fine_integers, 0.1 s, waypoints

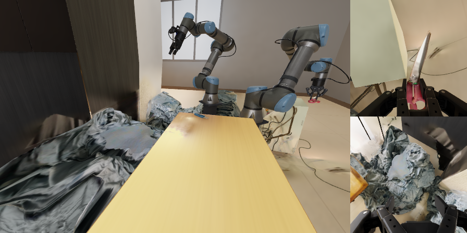R 371 -296 979, 50 -1 -87, 0 -100 1, 88. L -710 239 630, -7 1 -100, -51 86 4, 31. Camera 874 908 975, -37 -85 -38, -91 40 0
37148,-29634,97859,30228,114,8098,8757,-70989,23886,63020,8149,-29646,-410,3137

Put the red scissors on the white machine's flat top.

37149,-29634,97858,30228,113,8098,8760,-73481,11548,58523,11797,-28267,-494,13
